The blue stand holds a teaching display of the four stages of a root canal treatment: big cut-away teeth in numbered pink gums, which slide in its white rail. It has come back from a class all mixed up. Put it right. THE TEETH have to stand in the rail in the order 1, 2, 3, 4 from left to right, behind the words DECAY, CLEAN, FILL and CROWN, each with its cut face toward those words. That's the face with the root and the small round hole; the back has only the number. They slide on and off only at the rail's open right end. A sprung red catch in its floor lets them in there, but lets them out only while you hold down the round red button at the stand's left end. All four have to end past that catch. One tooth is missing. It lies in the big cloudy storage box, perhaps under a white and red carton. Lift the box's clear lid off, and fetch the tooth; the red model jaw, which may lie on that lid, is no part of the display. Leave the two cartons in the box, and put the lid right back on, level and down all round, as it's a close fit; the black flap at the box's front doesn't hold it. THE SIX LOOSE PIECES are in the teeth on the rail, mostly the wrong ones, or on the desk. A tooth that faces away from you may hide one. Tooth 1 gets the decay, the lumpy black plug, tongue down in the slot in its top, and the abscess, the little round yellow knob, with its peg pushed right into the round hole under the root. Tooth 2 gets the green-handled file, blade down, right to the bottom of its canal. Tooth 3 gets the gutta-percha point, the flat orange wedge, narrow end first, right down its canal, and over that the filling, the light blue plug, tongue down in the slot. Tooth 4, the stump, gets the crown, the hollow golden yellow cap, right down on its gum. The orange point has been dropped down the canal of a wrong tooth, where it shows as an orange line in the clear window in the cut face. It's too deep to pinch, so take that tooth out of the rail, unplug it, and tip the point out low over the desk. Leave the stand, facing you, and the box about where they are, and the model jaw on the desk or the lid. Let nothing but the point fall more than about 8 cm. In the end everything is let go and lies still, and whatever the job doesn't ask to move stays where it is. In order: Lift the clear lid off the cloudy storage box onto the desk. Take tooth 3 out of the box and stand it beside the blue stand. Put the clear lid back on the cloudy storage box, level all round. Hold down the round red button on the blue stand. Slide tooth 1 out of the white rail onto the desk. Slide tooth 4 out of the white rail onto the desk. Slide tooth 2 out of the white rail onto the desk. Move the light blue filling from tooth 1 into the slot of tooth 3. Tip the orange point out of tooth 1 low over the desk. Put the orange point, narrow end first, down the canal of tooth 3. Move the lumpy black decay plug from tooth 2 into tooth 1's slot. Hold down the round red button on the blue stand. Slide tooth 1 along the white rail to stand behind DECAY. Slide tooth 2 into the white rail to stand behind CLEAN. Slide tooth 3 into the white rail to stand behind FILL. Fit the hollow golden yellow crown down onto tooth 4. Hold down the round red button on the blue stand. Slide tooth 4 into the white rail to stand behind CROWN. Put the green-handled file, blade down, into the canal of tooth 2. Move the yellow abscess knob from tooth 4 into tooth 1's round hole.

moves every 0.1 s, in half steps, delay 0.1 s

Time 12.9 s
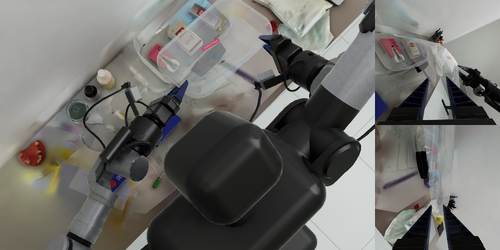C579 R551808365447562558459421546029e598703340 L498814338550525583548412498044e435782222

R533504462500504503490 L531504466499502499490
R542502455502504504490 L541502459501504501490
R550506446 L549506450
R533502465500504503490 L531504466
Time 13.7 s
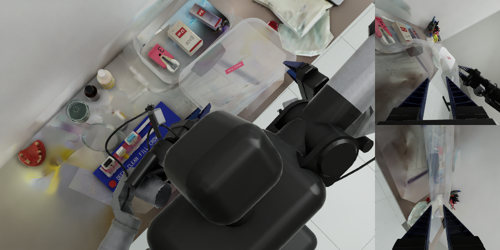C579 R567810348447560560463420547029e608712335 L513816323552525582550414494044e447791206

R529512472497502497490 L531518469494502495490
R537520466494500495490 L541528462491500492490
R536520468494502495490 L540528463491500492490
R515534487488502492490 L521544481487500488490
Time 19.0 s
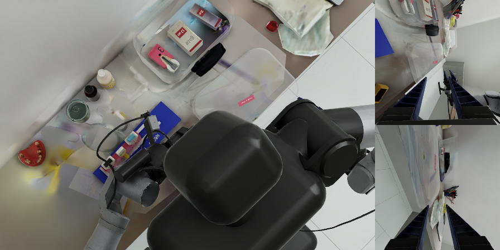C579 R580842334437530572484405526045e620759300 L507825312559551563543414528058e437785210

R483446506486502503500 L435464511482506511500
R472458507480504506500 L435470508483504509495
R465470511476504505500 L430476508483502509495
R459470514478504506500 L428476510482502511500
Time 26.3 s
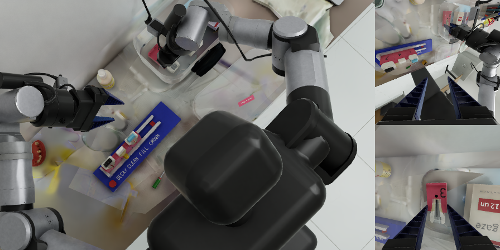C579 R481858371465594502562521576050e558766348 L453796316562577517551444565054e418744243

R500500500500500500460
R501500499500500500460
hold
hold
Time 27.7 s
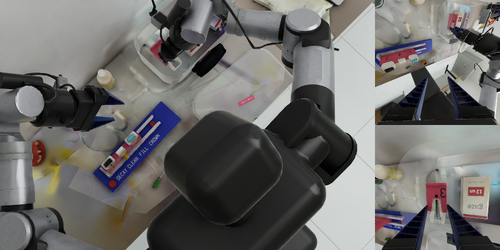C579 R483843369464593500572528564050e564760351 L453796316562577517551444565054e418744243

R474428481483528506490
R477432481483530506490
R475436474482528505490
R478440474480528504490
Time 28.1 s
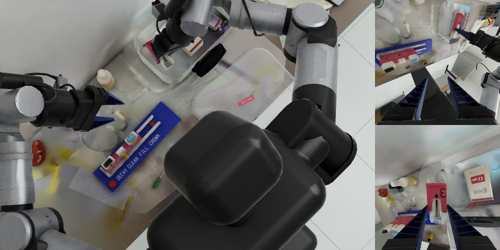C579 R478830365461592496583537541050e566756352 L453796316562577517551444565054e418744243

R476444470480528504490e497502500
R476448470482528502490e496504499
R476456461479528502490
R477458460479526502490
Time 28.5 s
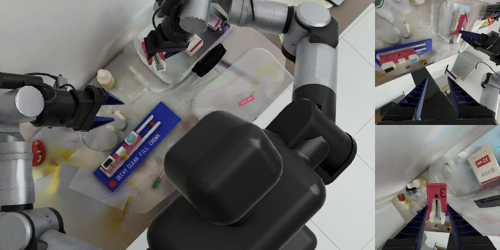C579 R474820359458590491589543515050e565756353 L453796316562577517551444565054e418744243

R476460458479526502490
R474464457477526501490
R476468456479526499490
R479470456479526499490
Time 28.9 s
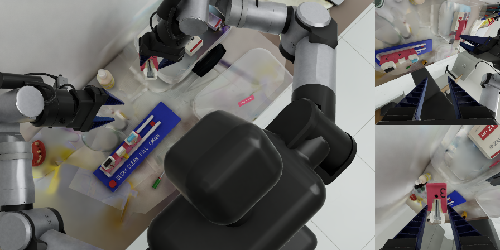C579 R470813350456589486590543489050e565756353 L453796316562577517551444565054e418744243

R480472454477524498490
R480476454477526498490
R480480454477526498490
R483482454476524497490
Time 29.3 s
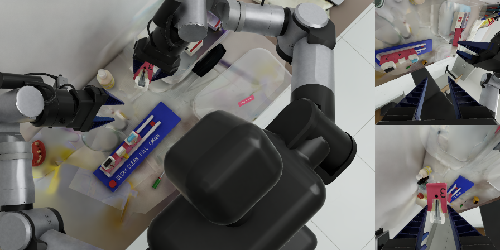C579 R467809341455587480586537464050e563757352 L453796316562577517551444565054e418744243

R486488454474524495490
R487490455476524497490
R488492457476524494490
R490494458476524494490
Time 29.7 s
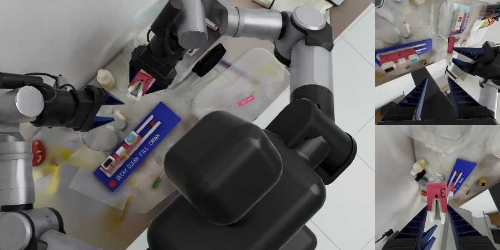C579 R464807333454585474578524442050e563760351 L453796316562577517551444565054e418744243

R491496459476524494490e495524487
R493500461474524492490e497526486
R494500465476522491490
R497502470478520491490
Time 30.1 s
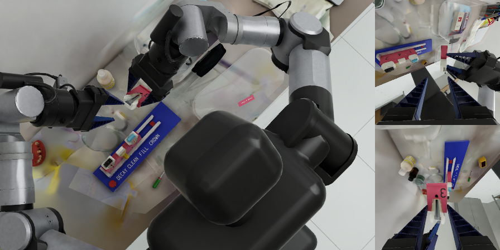C579 R463807325454582467566507425050e562763349 L453796316562577517551444565054e418744243

R498500479486512495490
R499502483486512495490
R499502483483514495490
R499502483486512495490
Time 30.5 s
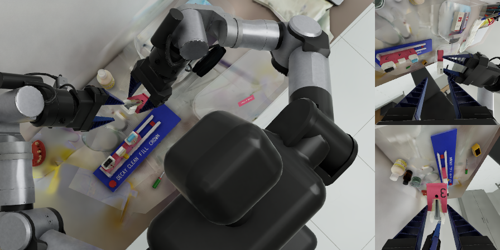C579 R463808321454580462557494418050e562765348 L453796316562577517551444565054e418744243

R500500489490508496490
R500500489490508496490
R501502490486510495490
R502504489486512495490
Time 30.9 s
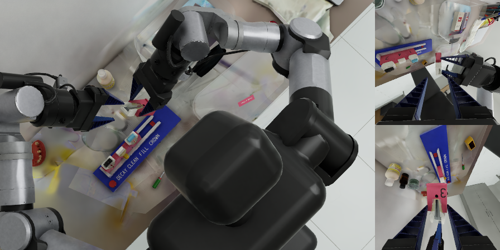C579 R464808320455579459552486416050e563766347 L453796316562577517551444565054e418744243

R501504493488510495490
R500500494494504497490
R498498496
hold
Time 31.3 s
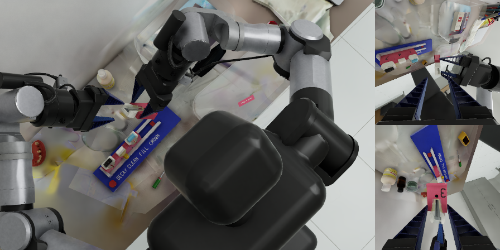C579 R464809319455578458547481414050e564767347 L453796316562577517551444565054e418744243

hold
hold
hold
L513514504496500502486
L521524506493500502486
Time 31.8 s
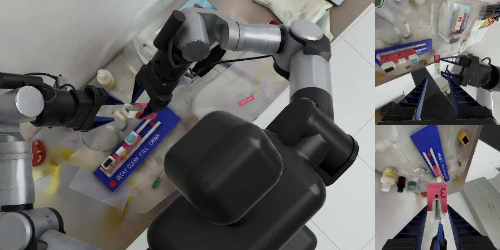C579 R464809319455578457547481414050e564767347 L454796316561577517551445566048e419744243

L523526508496500502493
L510516504
L511514500
L513516501
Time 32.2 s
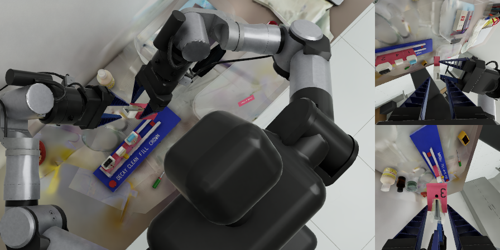C579 R464809319455578457547481414050e564767347 L457800317561578516552446567041e420746245

L513518501
L510514501
L510512501
L510512501
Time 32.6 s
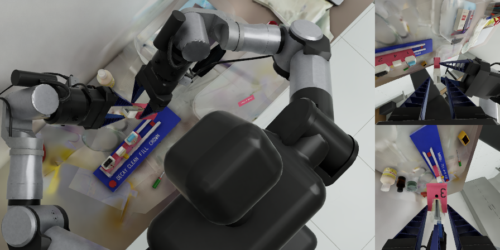C579 R464809319455578457547481414050e564767347 L459802318561578516552446567041e420747245

L507510501
L506508500497500500489
L506510500497500500489
L504508501499500501464
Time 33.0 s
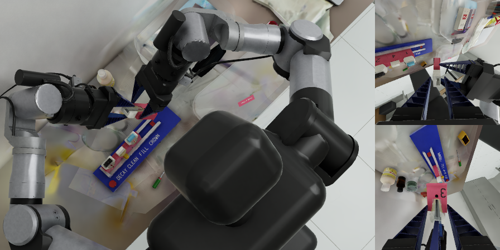C579 R464809319455578457547481414050e564767347 L460804318561578515552447567031e421748246

L501504501499500501469
L501500501500500500483
L501500501500500500483
L501500501500500500483
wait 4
R500500500499502501521
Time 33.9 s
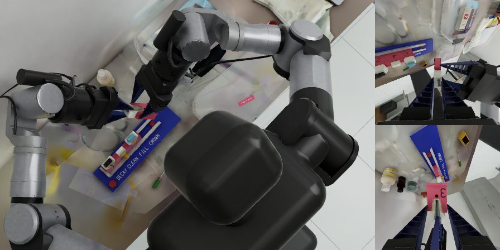C579 R464809319455578458547481414050e564767347 L460804318560578514552448567018e421748246

R500500500499502501521
R500500500500500500517
hold
hold
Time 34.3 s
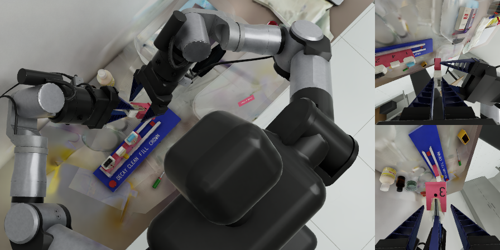C579 R464809318454578457547480414069e565767347 L461804318560578514552447567018e421748246

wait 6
R515478514 L491490497
R526454527 L484478496
R521456528 L484480496
R511490518513488507500 L485502502502504507490
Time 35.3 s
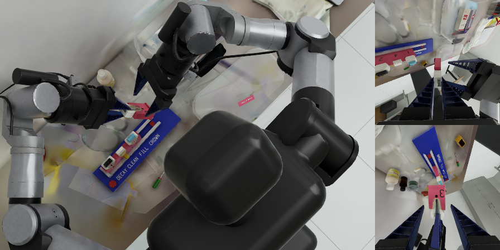C579 R468803323454578458548482414069e566765348 L457801317560579514553448567018e421746246

R506518514522478509500 L480522504502508513490
R506530511523476508500 L482546508504514520490
R506532511523476508500 L483564509504516525490
R503520506516484506500 L492548506502512518490
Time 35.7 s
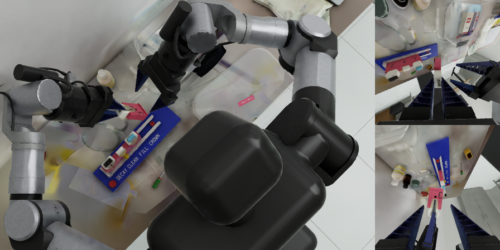C579 R469808325456582463562497421069e567764348 L454809319550586512564454561018e422746249

R505522507516484506500 L487548505501514520490
R510532510522476509500 L481562509501520525490
R517536508523474508495 L483566506501522528490
R520534508523474508495 L479562505501522528490
